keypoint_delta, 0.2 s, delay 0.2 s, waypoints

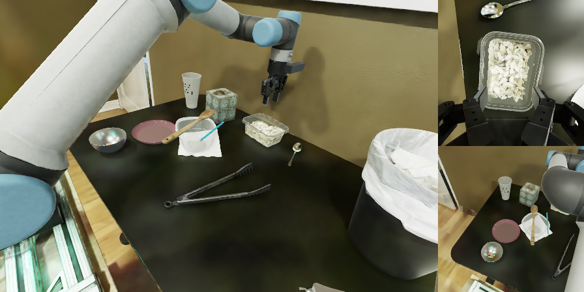R 233 320 812, 0 100 0, -72 0 -69, 60. Camera 501, 4 57 82, 100 -7 0

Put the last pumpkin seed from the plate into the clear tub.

done
